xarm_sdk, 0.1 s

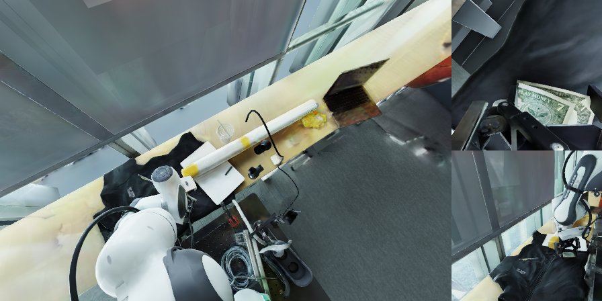R 459 49 57, -25 12 -96, 71 70 -9, 78. Camera 336 -93 986, 27 -18 -94, -51 -86 2
arm.set_servo_cartesian([459.4, 49.3, 57.0, -174.5, -14.8, 133.4])
arm.set_gripper_position(738)

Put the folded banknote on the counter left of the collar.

arm.set_servo_cartesian([460.2, 90.0, 78.9, -174.5, -15.9, 133.3])
arm.set_gripper_position(640)
